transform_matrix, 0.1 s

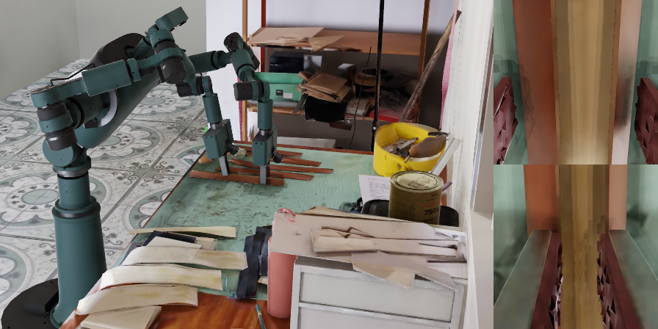R 327 30 29, 19 0 -98, -1 -100 0, 10. L 452 33 20, 1 1 -100, 0 -100 -1, 33. Camera 905 -1932 891, -23 89 -38, 97 25 0
right matrix: 0.981 -0.006 0.193 0.327 -0.006 -1.000 0.001 0.030 0.193 -0.002 -0.981 0.029; gripper: 0.010
left matrix: 1.000 -0.004 0.006 0.452 -0.004 -1.000 0.005 0.033 0.006 -0.005 -1.000 0.020; gripper: 0.033

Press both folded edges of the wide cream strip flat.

right matrix: 0.982 -0.003 0.190 0.327 -0.001 -1.000 -0.011 0.029 0.190 0.011 -0.982 0.028; gripper: 0.008
